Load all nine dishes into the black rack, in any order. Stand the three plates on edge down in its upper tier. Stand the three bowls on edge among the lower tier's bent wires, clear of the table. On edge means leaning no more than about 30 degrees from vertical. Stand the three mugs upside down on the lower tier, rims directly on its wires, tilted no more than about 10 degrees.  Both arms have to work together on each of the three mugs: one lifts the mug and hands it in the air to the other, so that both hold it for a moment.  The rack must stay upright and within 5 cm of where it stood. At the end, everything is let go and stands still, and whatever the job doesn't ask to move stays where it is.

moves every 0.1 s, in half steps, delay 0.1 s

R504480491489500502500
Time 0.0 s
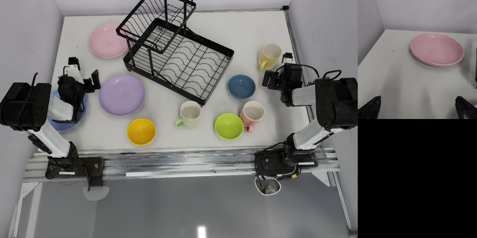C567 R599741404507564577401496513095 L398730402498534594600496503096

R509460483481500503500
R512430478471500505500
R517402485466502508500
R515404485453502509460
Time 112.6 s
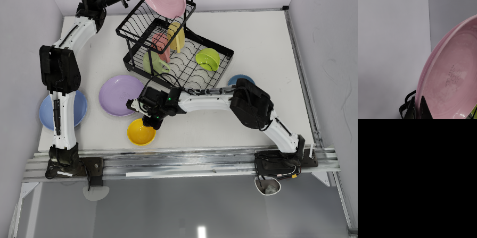C567 R461743350449586503470485406024 L464668457588494547548513413006

L493520505
R504502501500502500490 L493520505495498503518
R504502501500500498490 L495520503495498503518
R506502499500500498493 L495514503496498501515
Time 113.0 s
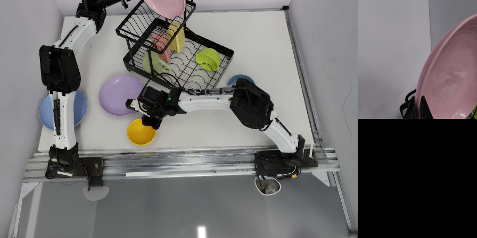C567 R461742350448586503470485406014 L463670457588495548548513413021

R506504499 L498506502
R506504499
R504502499 L498498502
R504502499500500498486 L498498502
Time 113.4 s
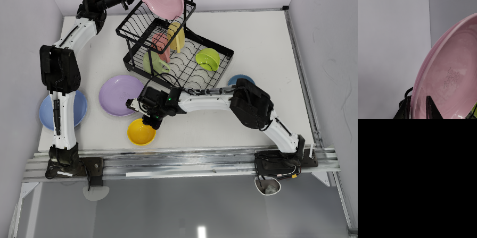C567 R461743350449586503470485406014 L463671457588496548548512413022

R502500498500500500486 L498496502
R504500499500500500494 L498496502
R504502499500500498495 L498496502
R504502499500500498495 L498496502
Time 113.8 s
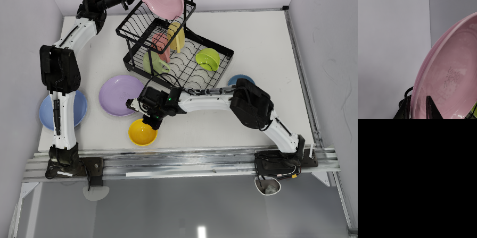C567 R461742350448586503470485406006 L463671458588496548548512413022

R504502499500500498495 L498496502
L498496502
L498496500
R504478499 L480498488
R504454499 L461498478
R508426502 L441496468500500502500
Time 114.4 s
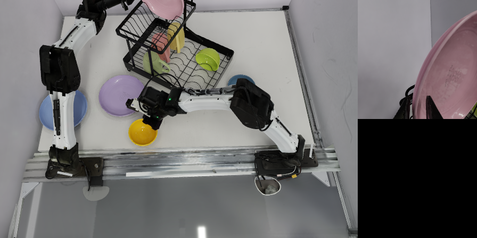C567 R462742350449586503469485406006 L461675458587499549549509413022

R507398505504500499495 L430474460
R495396507505498505495 L455454461512504500500
R496376520515498507495 L454458463507504503500
R507370530526496505495 L456476463498504508500
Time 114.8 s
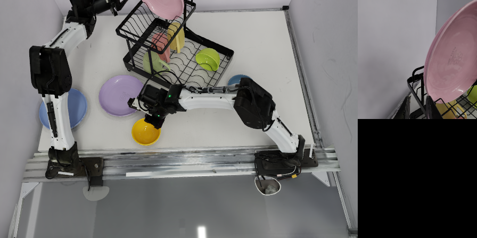C567 R465737350455589504468488406006 L450675455585500553553507416022

R512380533528494501495 L460494464492506511500
R522382543537494497495 L450516464481502517500
R531388553544494494495 L444530461474500519500
R541398561551494489495 L448550453463498523500
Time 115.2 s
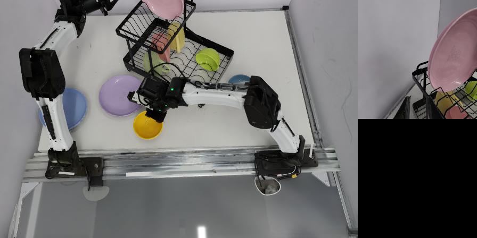C567 R470727355460590516469503405006 L441675452583509555556503417022

R544400566553494488495 L451560450459496525500
R544402569556494486495 L456568445454496526518
R546408570556494484495 L458576441452494525518
R547412572557494480495 L459580437452494525513
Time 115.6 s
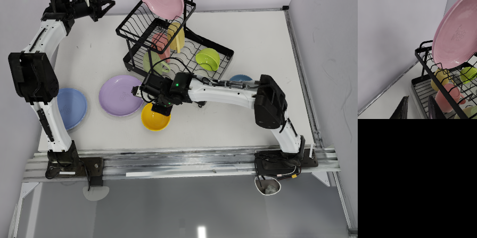C567 R477719362468588535474527407006 L433684447578530555560491420039

R549416573557496480495 L460578433452496525500
R551420573555496478495 L461572427452496525500
R552422571556498476495 L462568421453498524500
R538434554542498484495 L473542438468500518500
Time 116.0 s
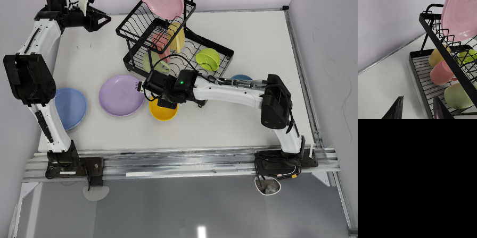C567 R483712370476581554482551416006 L426697438570552549566478428040

R538434556542500482495 L474534436470502517500
R542434557542500482495 L474532432468502516500
R535438553537502487495 L481524441475504514500
R538434556541502486495 L478530435471504515500
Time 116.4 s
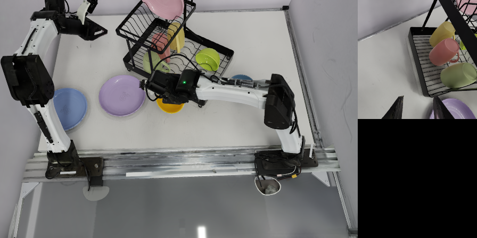C567 R489708375484574565492565425006 L421704430565565540569472434040

R539428564545504486495 L474532432469504514500
R531432559541504489495 L479524441473504511500
R537432562543506488495 L476528434469504512500
R541430565545506486495 L475532430467504512500
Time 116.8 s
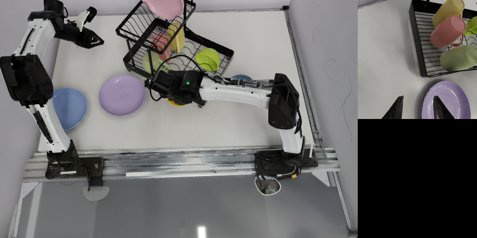C567 R493705380490565576500576435006 L416710423559575530572467439040

R536438556539506489495 L483526440471506511500
R540440559543508488495 L480534433468506510500
R541440563545508488495 L477542428463506511500
R537446554540508491495 L483538438468506508500
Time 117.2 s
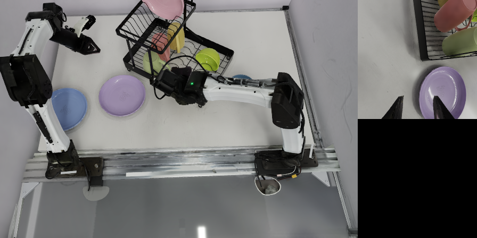C567 R499703385496553585510584447006 L412714415554582520575464445040

R540458559543512490495 L480550433462504509500
R539464562547514489495 L481564427457506510500
R535468553540512491495 L486562434460506507500
R535474560540516493495 L491576431458506506500
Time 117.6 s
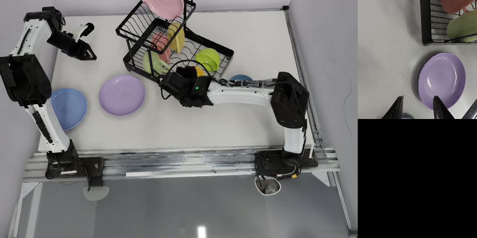C567 R506707391503541591520589460006 L408718408548587508578462450040

R529468563537518497495 L496578436460506505500
R526474564537518499495 L500576439462506505500
R522480555531516500495 L502562449467506502500
R517488548525514499495 L510554459474504499500
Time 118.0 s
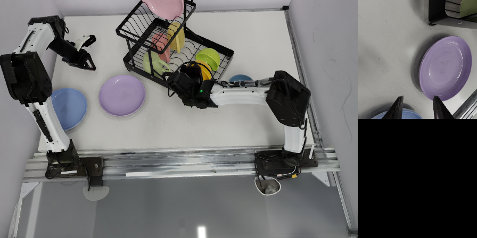C567 R510706398508528596522593471006 L406727401544590496580460455040

R512492541520514500495 L517548465480504498500
R511494537518512499495 L520546469482504497500
R512494535516512501495 L523542478487504495500
R512496531514512501495 L521536486491504496500
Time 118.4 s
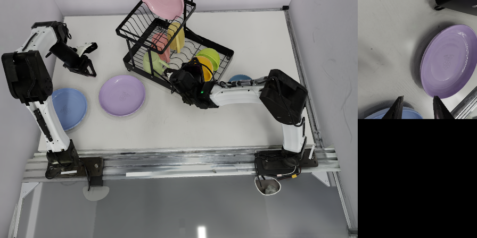C567 R511706401511521597523594477006 L406731398543590491580458457040

R510496531512512500495 L525538486491504496500
R511498529510512500495 L525538486489504496500
R513500529510510500495 L527538487489504496500
R514500525508510502495 L525534486489504494500
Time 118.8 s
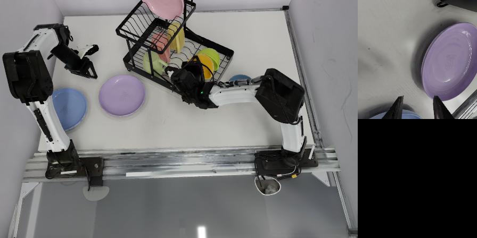C567 R512707403514518597524595479006 L407733398542590491580458457040

R510498520508508502495 L523530486489504494500
R507496516506508503495 L521524488491502494500
R505496515506506503495 L521522488491502494500
R508498514504506503495 L521520488491504494500
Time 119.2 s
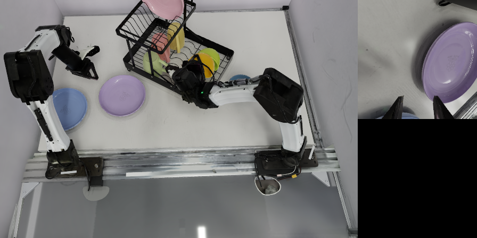C567 R512707404514517598524595480006 L407735397542590491580458458040

R506500513504506503495 L521518488491504494500
R506500511504506503495 L520516490491504494500
R504498509 L516510491493502495500
R499494506 L511502494497500495500
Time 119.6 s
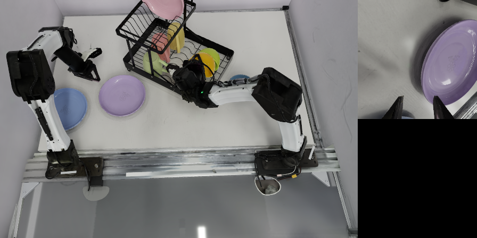C567 R513708405517516597524595481006 L409738396542590487579456458040

R497490504 L507496495
R496490501 L505494497
R496492501 L502494498
R496494501 L502494498
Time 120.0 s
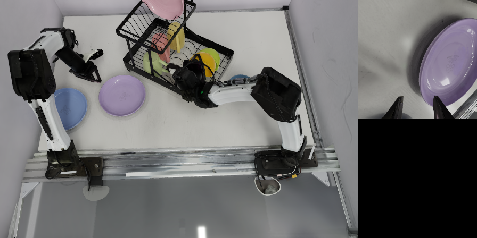C567 R513707406517515597523595481006 L409738396544589486579455458040

R496494501 L500494500
R496494501 L498494500
R498496502 L498494500
L498494500
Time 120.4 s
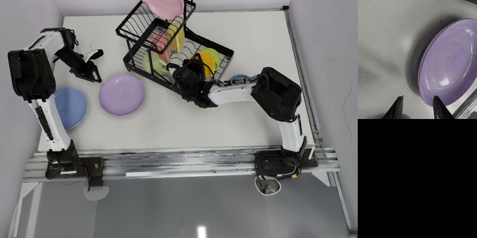C567 R513707406517515597522596482006 L410738396544589486579454458040

L498494500
L498494500
L498494500
L500494500
R497500504500496500495 L504502499
R495502505502492502495 L511512498
R494504509503488505495 L515520499
R494512511503486507495 L518526503
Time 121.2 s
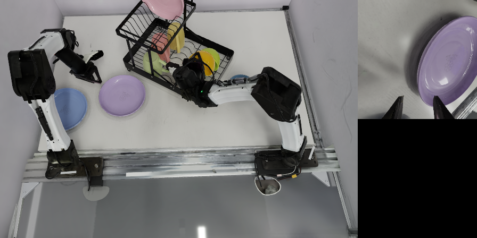C567 R513705407516513598521596483006 L410739394544588484579453460040

R502530513500488502495 L519528510
R505542515498490500495 L516530513506500499500
R507552518496492497495 L515528515506500499500
R509560518496492497495 L513528515506500499500
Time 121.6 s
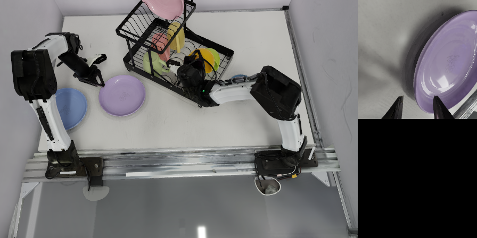C567 R513707410514512598518597485006 L412742393544588484579453460040

R509560518496492497495 L514530513506500499500
R509558516496492497495 L514532511
R508556514496492497495 L512530510
R506556509496492497495 L512528512
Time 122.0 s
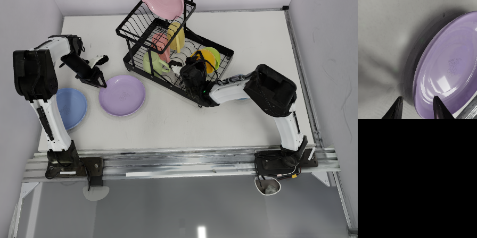C567 R515713413514513598519597485006 L414744393544589485579454459040

R499556496496492497495 L510528512
R497556485496494497495 L508526512
R492548478496494497495 L508526512502500498484
R489540473498494498495 L508526510502500498484
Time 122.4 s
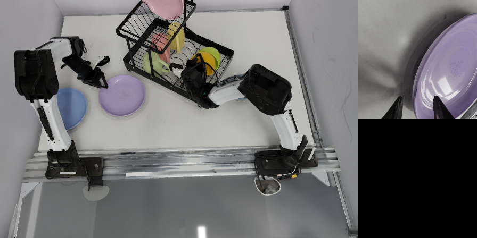C567 R515719414513513598520597484006 L415746393544589486579454459036

R492528476 L508524510502500498480
R494524478 L507524507500502500490
R497520481 L505522507500502500494
R501520484 L505522507
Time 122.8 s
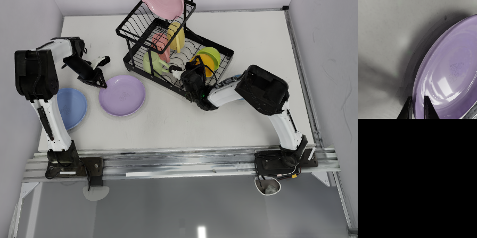C567 R514720413512513598519597485006 L415746393544589486579454459016

R501520484 L505520507
R501522484 L503520507
R501520486497498495525 L503516505500500500494
R500512490496498497525 L501508506502500500494
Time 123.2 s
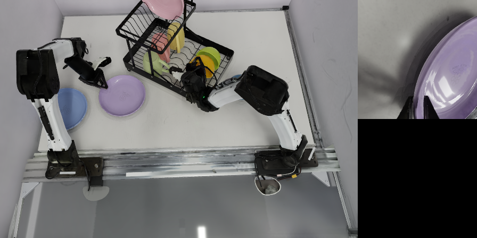C567 R514722411511513598521597485008 L416749393544589485579454459014

R501504496498500500521 L499500506
hold
hold
hold
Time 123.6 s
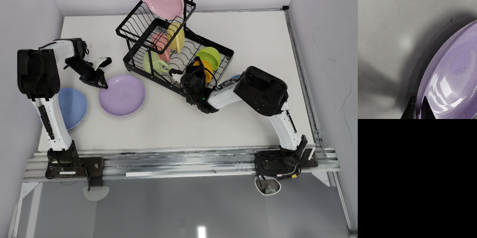C567 R514722411511514598521597484029 L416749394544589486579454459010

L500498500500500500490
L500498500500500500490
L498500502500500502494
L496500501500500502495
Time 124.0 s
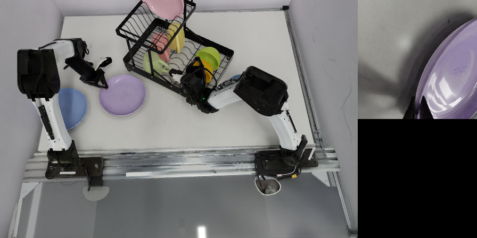C567 R514723411511514598521596484029 L416749394545588486578453459007

L496500501500500502495
R500496500 L496500501
R500496500 L496500501
R498488479 L496478501
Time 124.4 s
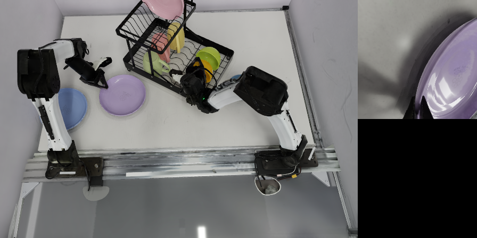C567 R515723411512515598521596483029 L416749394545588486578453459007

R496480458 L496458501
R493462442 L496434499502500502495
R490440437 L495414495504500501495
R497424442500502510500 L494392487509502498495
R510422447496504511500 L497368483514502492495
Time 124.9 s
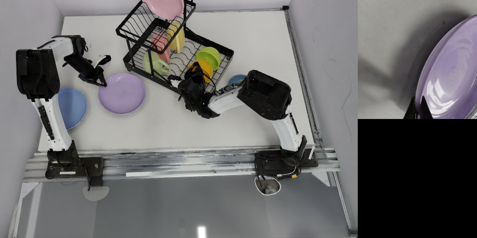C567 R512718401510515598521596484029 L415743394544589486579455458006

R528438461487504516500 L504360480517504487495
R540454471480504519500 L504360478519506483495
R542472482476504518500 L505378476518506481495
R541492489472502519500 L510382478521506476495
